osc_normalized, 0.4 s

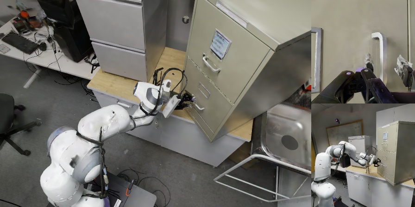R 675 -292 236, 41 -79 -45, -40 29 -87, 35. Camera 88 -346 1102, 49 23 -84, 42 -91 -1

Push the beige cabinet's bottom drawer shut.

[-0.121, 0.241, 0.139, -0.003, 0.007, -0.003, -0.21]
